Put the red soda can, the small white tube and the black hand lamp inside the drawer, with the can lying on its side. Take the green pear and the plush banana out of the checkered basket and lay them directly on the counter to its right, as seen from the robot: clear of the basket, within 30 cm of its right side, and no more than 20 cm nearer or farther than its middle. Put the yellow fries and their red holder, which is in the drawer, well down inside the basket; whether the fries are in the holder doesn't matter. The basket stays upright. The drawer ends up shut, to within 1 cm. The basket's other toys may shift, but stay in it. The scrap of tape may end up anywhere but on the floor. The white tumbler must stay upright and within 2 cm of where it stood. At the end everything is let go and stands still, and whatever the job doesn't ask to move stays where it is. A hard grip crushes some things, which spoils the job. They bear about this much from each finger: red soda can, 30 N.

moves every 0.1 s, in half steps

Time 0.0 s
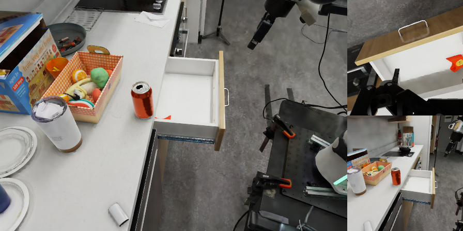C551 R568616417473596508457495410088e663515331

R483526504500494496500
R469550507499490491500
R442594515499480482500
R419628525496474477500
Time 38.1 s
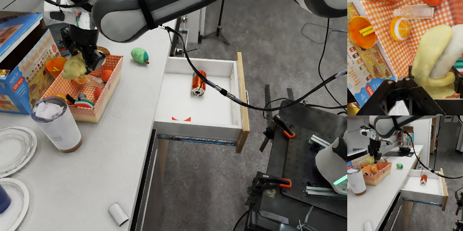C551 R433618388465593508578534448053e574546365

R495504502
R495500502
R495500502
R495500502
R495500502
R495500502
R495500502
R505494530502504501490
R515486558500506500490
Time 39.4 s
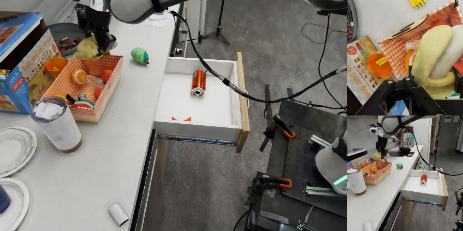C551 R440614411466593513572535440052e578546371

R569462660497516497490
R563468649497516497490
R552488631497514497490
R545504618497512497490
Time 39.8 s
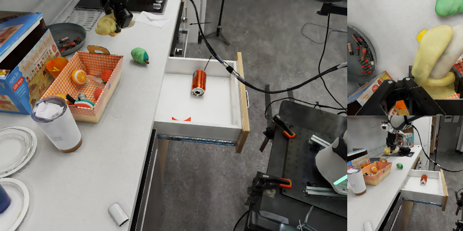C551 R452610436469593518565534432052e582546377

R539544615496512498490
R538576624496512500490
R538602630496514500490
R536614635497516503490
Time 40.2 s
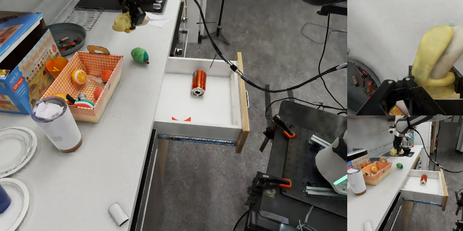C551 R461620455474595520559532426052e583551383

R524610626498514506490
R518604615498512506490
R501596587500508506490
R489592565500504506490
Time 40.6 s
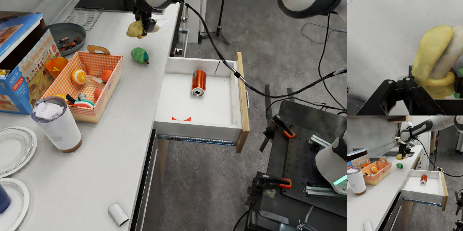C551 R469637472477595520553530420052e582562390

R476586538501500507490
R469580522501498507490
R471564514503496508490
R472548510504496506490
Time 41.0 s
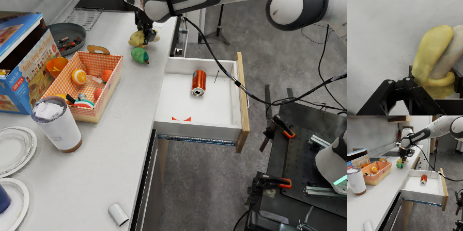C551 R468650474476595520551529419052e580571392

R477526510505496504490e480536492
R479510509505496504490
R480502507505494504534
R481502505502494505534
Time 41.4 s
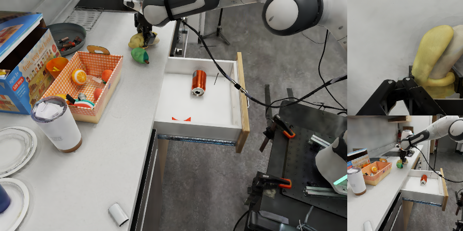C551 R467652475476595520551530420056e579573391

R483502506502494505534
R483502506502496505526
R485502505503496503518
R488502502501498503509
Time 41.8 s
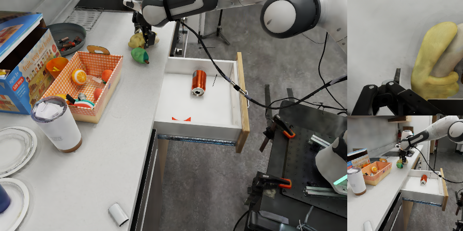C551 R466652475474594521552531421086e578574391

R493502501
hold
hold
hold
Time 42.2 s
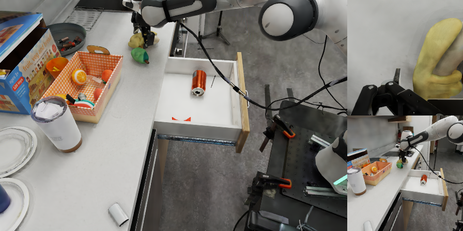C551 R465652476474594521552532421086e577575391

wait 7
R503474497
R504448495
R507416494
R509392489
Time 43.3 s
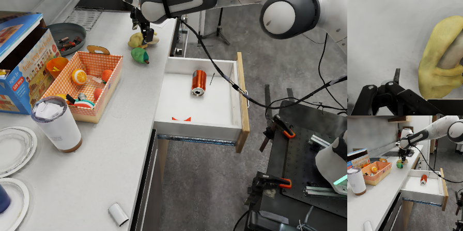C551 R464646477472593522551534421086e578573391

R508396471491502501488
R502408453484502502488
R487446426470506509491
R476480404460510514500
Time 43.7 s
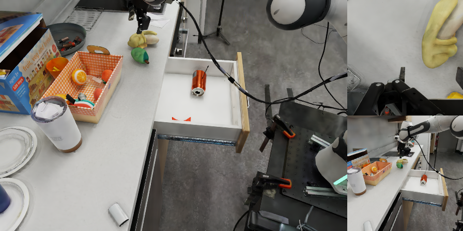C551 R461633471467593516548531418074e579568390

R468500388452512517500
R465508380449516520500
R468502383451516519500
R470494393456514519500
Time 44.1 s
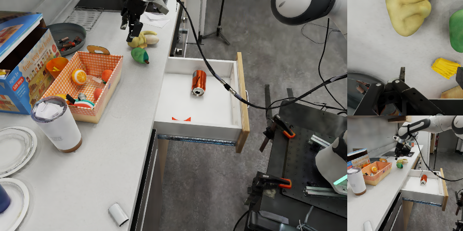C551 R453634456456590495541515410074e580566390

R477488408464514515500
R481484419467512512500
R490486433475510507500
R495488444481508505500
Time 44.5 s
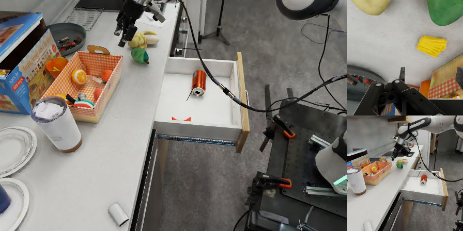C551 R448633446448584483536503407074e582565391

R501490460488506502500
R508492471494504500500
R511492479
R513492484
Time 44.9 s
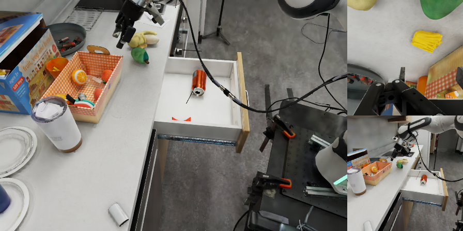C551 R447633444446582480535500406074e582564391

R513492484
R511492483
R511496483
R510502485
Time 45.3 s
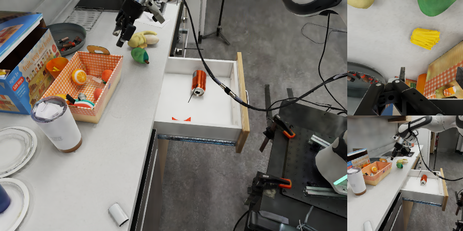C551 R448631443446582481534500406074e583562391

R507508488
R505510493
R501510498
R499506502
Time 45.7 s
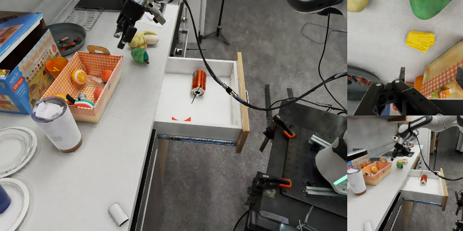C551 R449632441448583480534499406074e584560391

R498502504
R496498505
R497498503
R497498503
R497498503
R497498503
R497498503
R497498503
R497500503
hold
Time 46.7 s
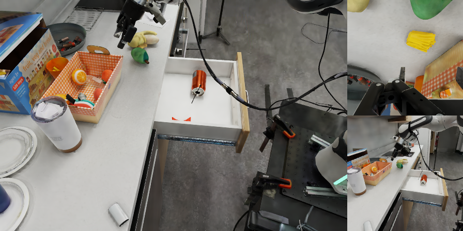C551 R449632441447583481534499406074e584561391

hold
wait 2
R490528498
R481552494
R471580492
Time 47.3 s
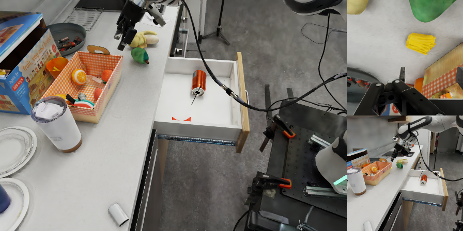C551 R448635441448583480534499406074e583563391

R464596494
R460596499
R461588501
R464568505
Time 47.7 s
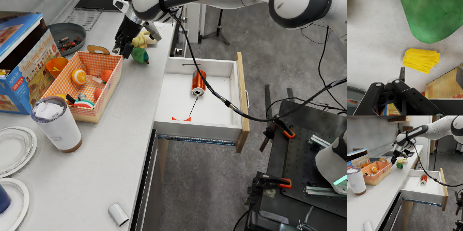C551 R444649438449583479534497406074e579572391

R467552506
R471538508
R474532507
R482520508
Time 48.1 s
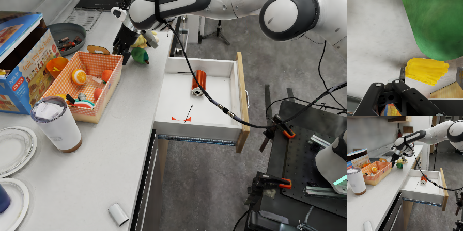C551 R441655438448583480534498406074e576579390

R488512508
R493506508
R495502507
R498502506
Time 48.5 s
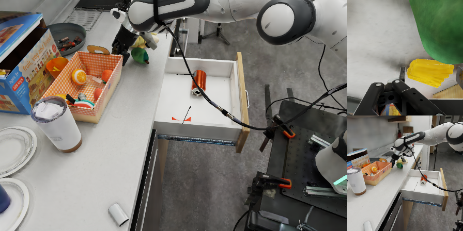C551 R440656439447582480533499406074e575581389

R499504502
R500504500501500498460
R500504500501500498460
R501504498500500500460
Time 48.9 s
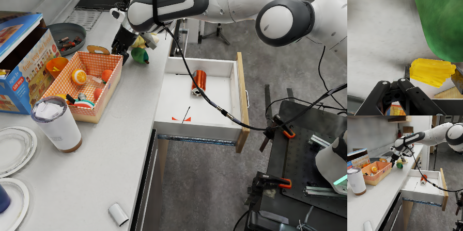C551 R439656439447583482533500406062e574582389

R502504496498500499460
R503504497498500499460
R503504497498500499460
R503504497
R503504497
R503504497
R503504497
R503504497
R503504497
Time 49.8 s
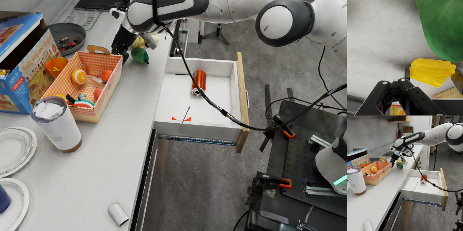C551 R439656439447583481533500406062e574582389

R503504497
R503504497
R503504497
R503504497
R503504497
R513476501
R524450505
R535398510
R542346513
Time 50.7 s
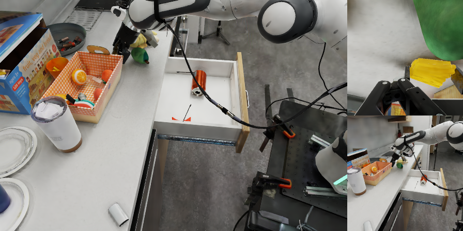C551 R441652440448583481533499406062e576578390

R535310521500502500490
R528300522501506498490
R510320519501512498490
R491346516501516498490
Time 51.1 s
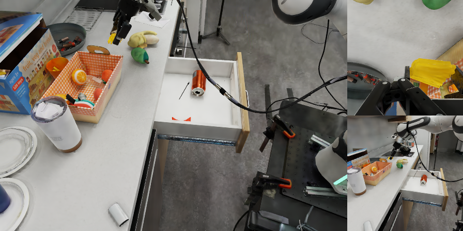C551 R445627444448583481531498405062e579567389

R470378483503522497490
R453400455505526498490
R439426402506530496490
R434440365508532497490
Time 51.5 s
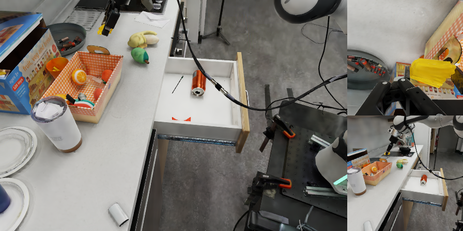C551 R439616434448584484520494402062e577562384

R436470344510534496490
R446494335512534496490
R462536350512534496490
R473570370512534496490
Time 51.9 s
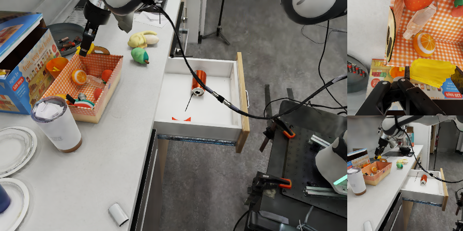C551 R428620408450586493505495400062e573555373

R484596407512532498490
R486610434510528502490
R479602466509520504490
R469592487508514507490e466548477
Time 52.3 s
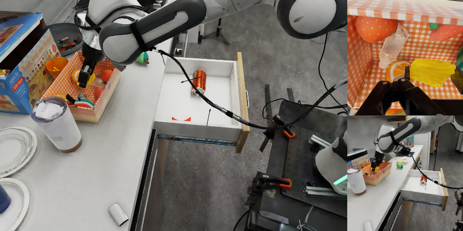C551 R428641396454589500493497400062e569557366

R461572501507508509490
R457558506506504511490
R453532505504502512490
R453516505504502512490
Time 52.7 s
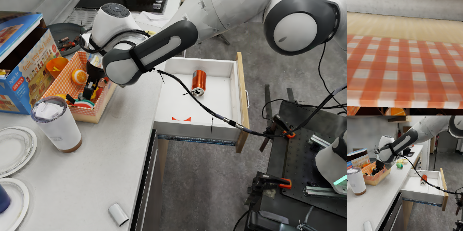C551 R427654396455589502491498400062e565563365

R455494503504502512490
R463486500504502512490
R468488498503502510517
R470488499503502510517
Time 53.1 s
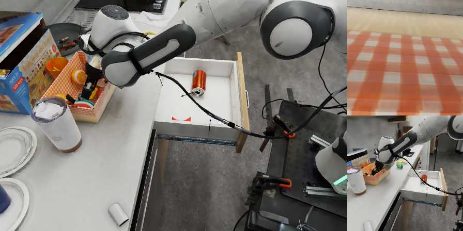C551 R425655397454589503491499400065e564566365

R471488497503502510517
R470484499503502510511
R473480498503502510500
R481482499503500508500
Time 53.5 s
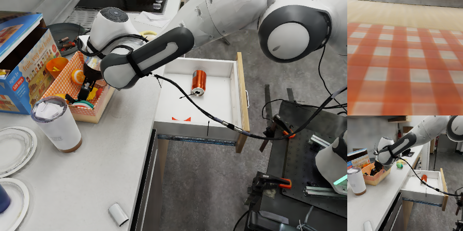C551 R423655396452587504490499400079e563567364

R489488500
R497494503
R500498504
R503500503
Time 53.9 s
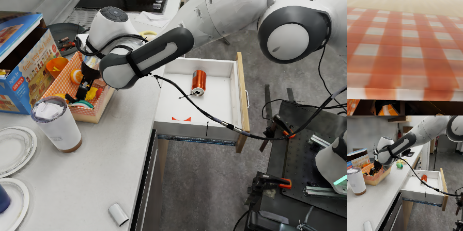C551 R421653396450586504490499400079e563568364

hold
hold
hold
hold
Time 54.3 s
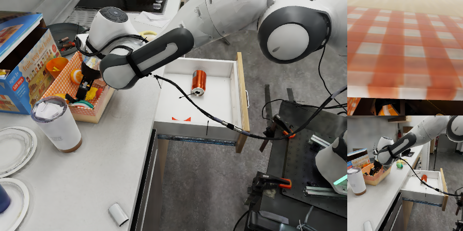C551 R421653396450586505491500400079e563567364

R518474499
R533448498
R554404496500492496509
R575368492500484494509
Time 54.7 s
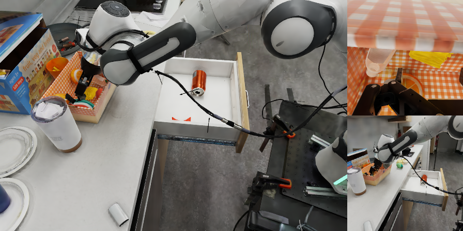C551 R422646398448585505491500400085e565563365

R586356485504466491507
R598362482506452485500
R615398478508442481500
R627430474510436480500
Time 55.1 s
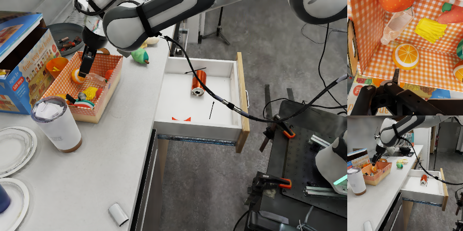C551 R430626399450587500510506401088e575549368

R657470471510428480500
R680498467510420480500
R706524465513414479500
R723540466513412479500
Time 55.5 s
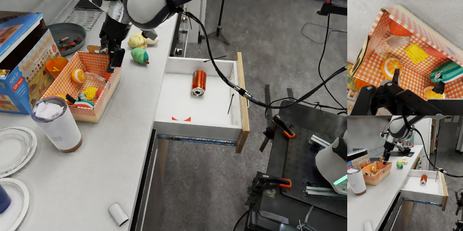C551 R450625400459590489546511412088e587538373

R731556463512412481500
R735564460512414481500
R728578459514414482500
R719586460514414482500
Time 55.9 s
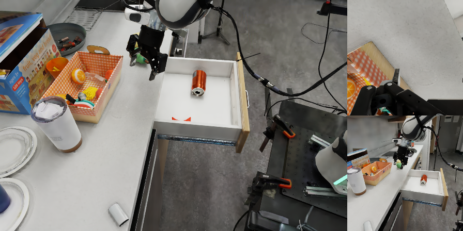C551 R479637399472594482579512440088e600529374

R698596460513416484500
R678600460512420486500e538466470
R648600465512426487500e520480482
R622596472513434490500
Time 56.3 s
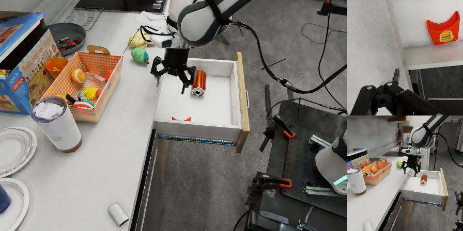C551 R502653396487597479596508474088e604527374

R591586479512444492500
R568578482511452494500
R545564484508462497500
R532554485505468498500
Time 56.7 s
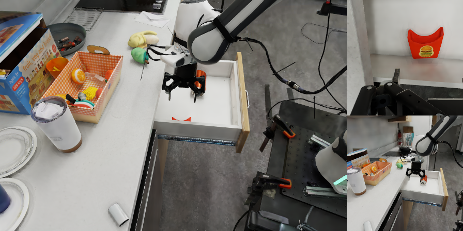C551 R511665395494598482600505495088e603528376

R521532487503478499500
R515516489501486498500
R512506492500490500500
R509500493500492500500
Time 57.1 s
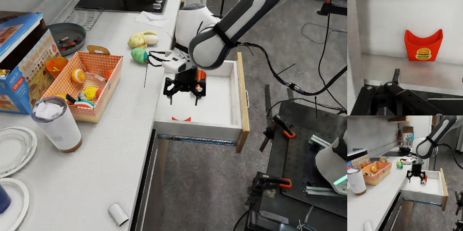C551 R512668394496598482600504500088e602530377

R509500493500492500500
R509500493500492500500
R509500493
R509498493
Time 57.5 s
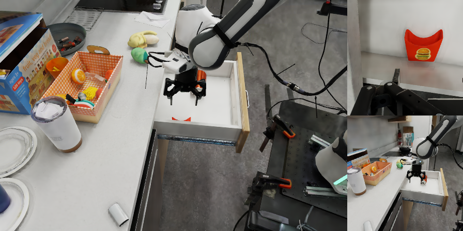C551 R512668394496598482600505503088e602530377

R509498495
R506496496
R505494498
R503494499
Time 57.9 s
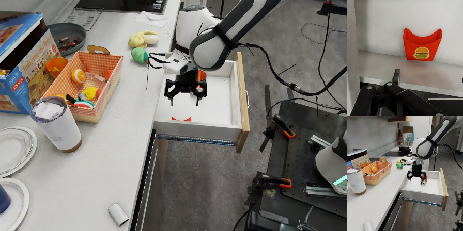C551 R513668394496598482600504504088e602529377

R503494499
R501496498
hold
hold
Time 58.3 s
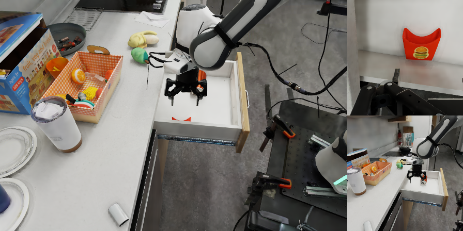C551 R513668394496598482600504504088e603529376

hold
hold
hold
R497526497
R497550492
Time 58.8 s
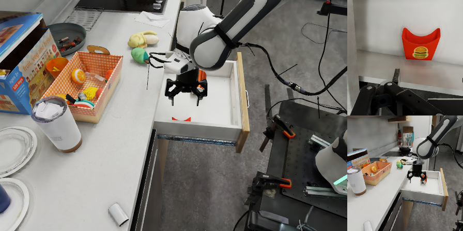C551 R513668393497598482600504504088e602529376

R492582488
R488608487
R486614488
R483612489
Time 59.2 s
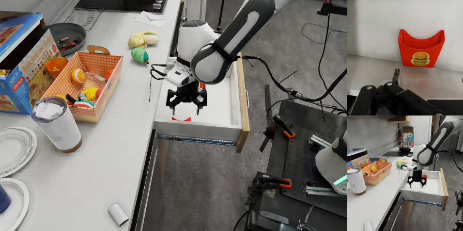C551 R514680391497598482600504505088e597534379

R480594492
R476578496
R474566500
R476558501
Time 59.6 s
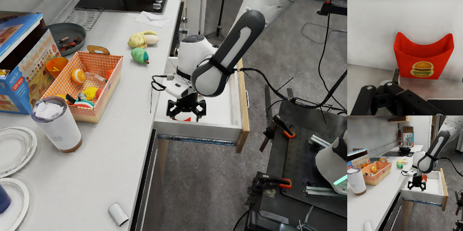C551 R514691389497598481600504505088e592540383

R476552501
R478550500
R480538501
R484532502
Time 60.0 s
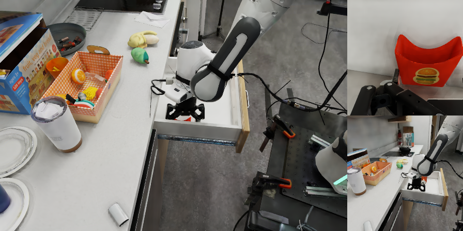C551 R513695388497598481600504505088e590543383

R483524504
R483520506
R483518504
R483518504
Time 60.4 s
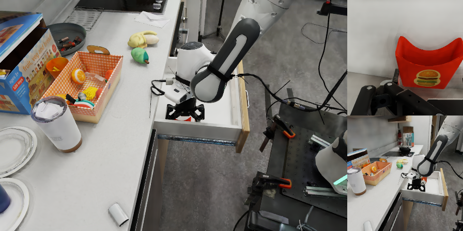C551 R513695389496598482600504504088e590544384

R484518502500502500460
R487518501500500500460
R487518501500500500460
R487518501500500500460
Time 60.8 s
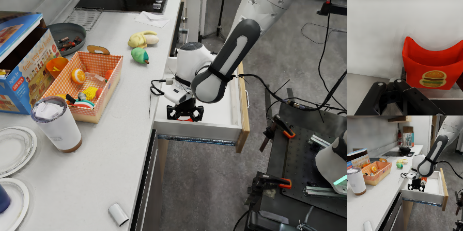C551 R513696389496598483600504504070e590544384

R487518499498500499460
R487518499498500499460
R489518500498500499460
R489518500
R489518500
R489518500
R489518500
R489518500
R489518500
R489518500
R489518500
R489518500
R489518500
R491490505
R493462512
